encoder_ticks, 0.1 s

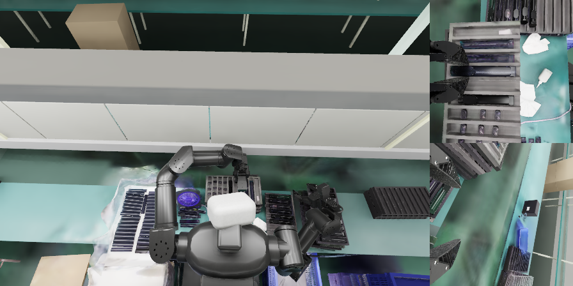R joints 4 -9 -46 -130 31 47 93, 374 -439 240, 74 33 -59, 41 -91 1, 92. L joints -108 8 -115 -87 12 -15 -64, 387 -99 240, -6 -10 -99, 0 100 -10, 21. Camera -89 41 1417, 54 2 -84, 3 -100 0
2099,1951,1521,572,2397,2580,3110,92,816,2140,743,1056,2185,1877,1324,21

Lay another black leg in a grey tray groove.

2099,1951,1521,572,2397,2580,3110,92,822,2140,744,1057,2181,1877,1328,9
